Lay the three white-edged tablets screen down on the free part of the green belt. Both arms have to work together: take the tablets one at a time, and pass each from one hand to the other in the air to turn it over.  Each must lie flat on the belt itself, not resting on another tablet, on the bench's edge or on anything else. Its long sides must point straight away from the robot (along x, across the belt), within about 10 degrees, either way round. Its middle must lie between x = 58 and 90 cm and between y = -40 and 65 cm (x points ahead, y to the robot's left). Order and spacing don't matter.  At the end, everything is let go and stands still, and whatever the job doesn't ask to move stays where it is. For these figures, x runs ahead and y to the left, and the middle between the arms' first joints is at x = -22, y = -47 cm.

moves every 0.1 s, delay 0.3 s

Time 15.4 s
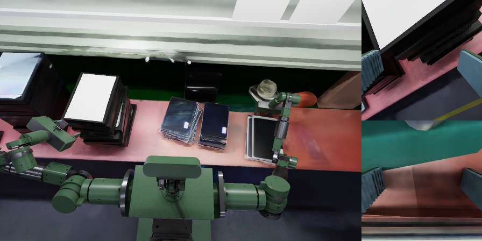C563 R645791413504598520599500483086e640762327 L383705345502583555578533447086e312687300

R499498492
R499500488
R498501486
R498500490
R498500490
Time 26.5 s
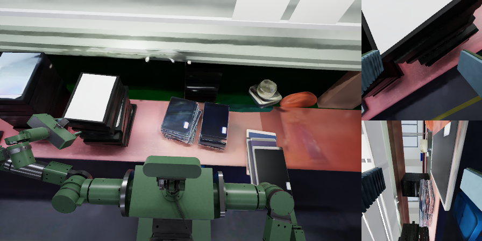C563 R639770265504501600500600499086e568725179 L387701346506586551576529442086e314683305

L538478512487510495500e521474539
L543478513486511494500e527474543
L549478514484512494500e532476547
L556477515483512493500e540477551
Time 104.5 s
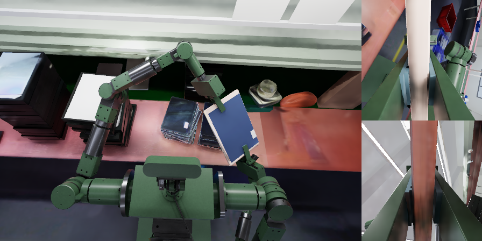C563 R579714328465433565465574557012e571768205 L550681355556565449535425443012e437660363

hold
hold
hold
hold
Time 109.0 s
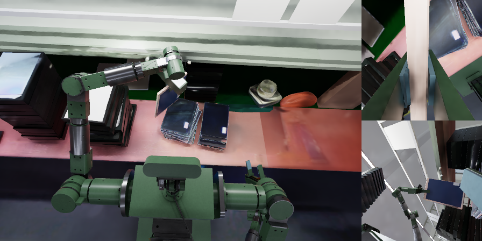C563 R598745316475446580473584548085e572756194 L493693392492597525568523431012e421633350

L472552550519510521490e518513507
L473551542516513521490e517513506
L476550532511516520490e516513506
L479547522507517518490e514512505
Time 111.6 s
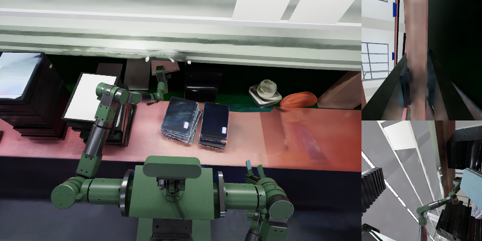C563 R598745316475446580473584548085e572756194 L481758478505534594513593466012e446670364

L498519508498506505490e505515502
L499511504499503503490e503509501
L499503501e501503500
hold
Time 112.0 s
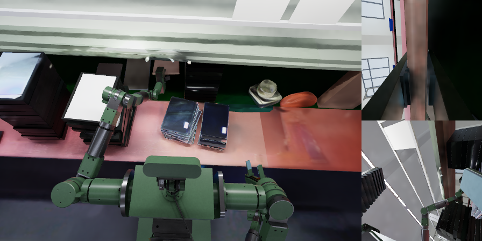C563 R598745316475446580473584548085e572756194 L481769484513537592500593462012e448678366

hold
hold
hold
L499503501499500500540
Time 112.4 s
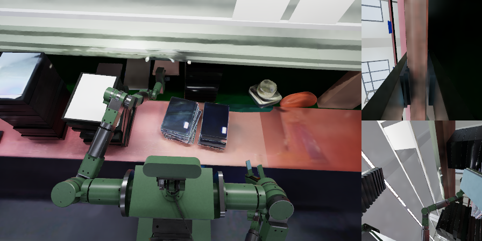C563 R598745316475446580473584548085e572756194 L481770484514537592499593462012e449680366

L499505501499499501540
L500509500497499501540
L500513499496500500540e489504505
L500515499495500500525e486506507
L499516499494500499507
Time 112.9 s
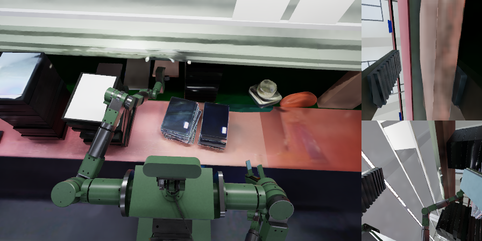C563 R598745316475446580473584548085e572756194 L480771484513539591499592461061e449681366

L499510499497500500500
L499511499497500500500
L500514499495500500500
L500511499496500500500
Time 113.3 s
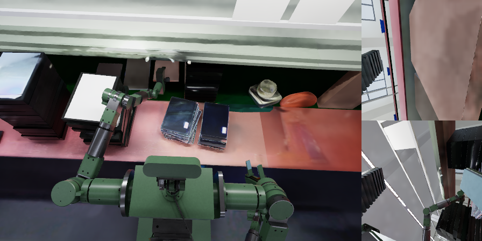C563 R598745316475446580473584548085e572756194 L480776484513544589499590456086e446683367

L500510499497500500500
L500512499496500500500
L500508493e492500503
L499503487e490493503
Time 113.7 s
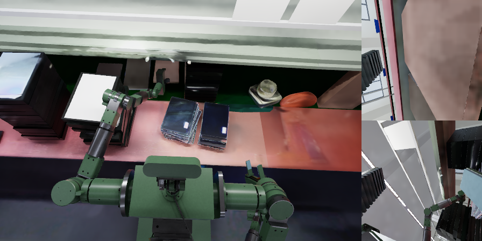C563 R598745316475446580473584548085e572756194 L480781484513549586499587451087e445685368

L498502486
L499501492
L499501491
L499500488
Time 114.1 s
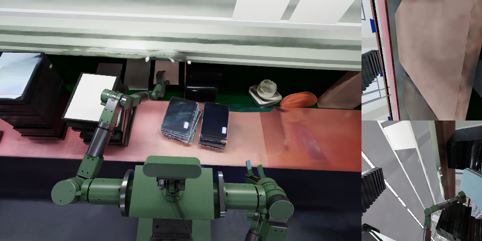C563 R598745316475446580473584548085e572756194 L480783480513550585498586449087e443684369

L499500488
L499500491e491496502
L499501491e490497503
L499502490
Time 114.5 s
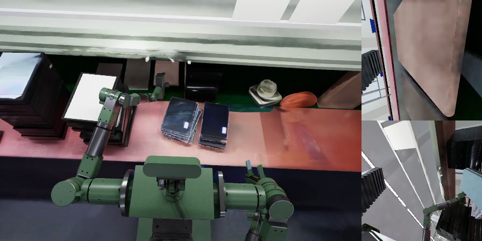C563 R598745316475446580473584548085e572756194 L479783476513551585498586449087e443681368

L499502491
L500502492
L500501493
L499501494
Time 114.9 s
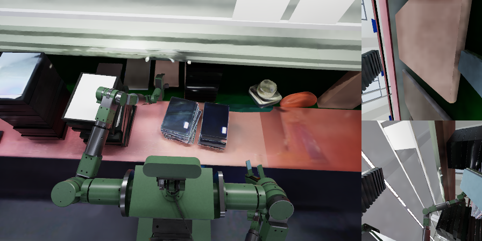C563 R598745316475446580473584548085e572756194 L479781473513549586498587450087e440679369

L499490493e492489500
L500479492e492480498
L500487496
L500496500
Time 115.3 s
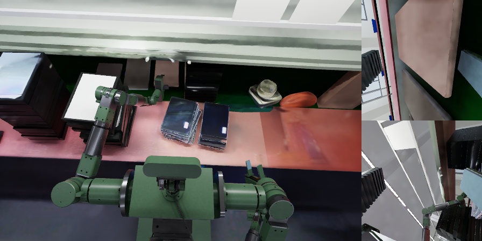C563 R598745316475446580473584548085e572756194 L479780470513550586498587450087e439676369

L500502499
L500502499
L501502498
L501502498
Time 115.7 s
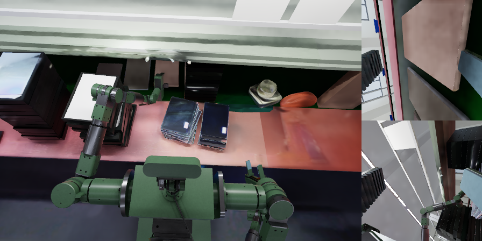C563 R598745316475446580473584548085e572756194 L479775470513549586499587451087e438671368

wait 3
L500494496e500493498
L499479484e498475493
L498463469e497455485
L497453458e497443477
L496450454e496442472
L495457457e496451473
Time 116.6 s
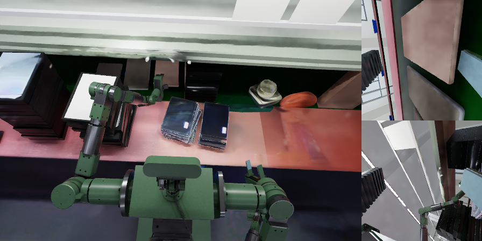C563 R598745316475446580473584548085e572756194 L478771464513550585498586450087e437665366

L496470473e498468481
L499487491e499487492
L500497499
hold
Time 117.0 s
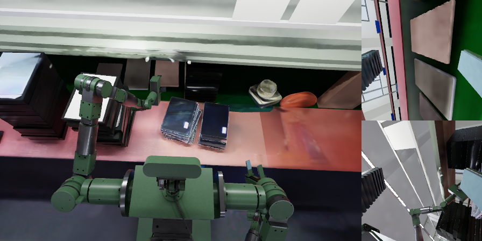C563 R598745316475446580473584548085e572756194 L476752444513550585498586449087e435644356

hold
hold
hold
hold
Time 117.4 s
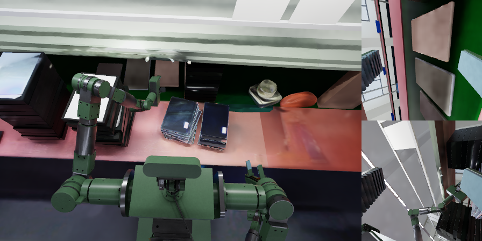C563 R598745316475446580473584548085e572756194 L475751444513550586498586450087e435642355

hold
hold
hold
hold
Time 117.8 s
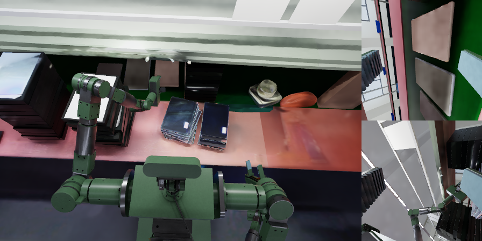C563 R598745316475446580473584548085e572756194 L475751444513550586498586450087e435642355

hold
hold
hold
hold
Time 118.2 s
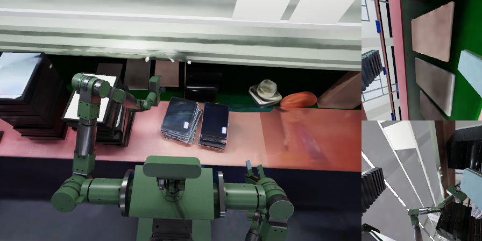C563 R598745316475446580473584548085e572756194 L475751444513550586498586450087e435642355

done
